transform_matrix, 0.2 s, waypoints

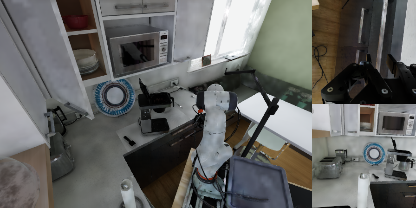R 177 -456 203, 55 7 -83, 80 -35 49, 36. Camera 72 612 1208, 35 -72 -60, -90 -44 0
matrix: 0.261 0.796 0.546 0.177 0.933 -0.354 0.070 -0.456 0.249 0.491 -0.835 0.203; gripper: 0.036

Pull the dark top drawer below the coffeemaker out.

matrix: 0.209 0.670 0.712 0.180 0.950 -0.312 0.015 -0.487 0.233 0.673 -0.702 0.173
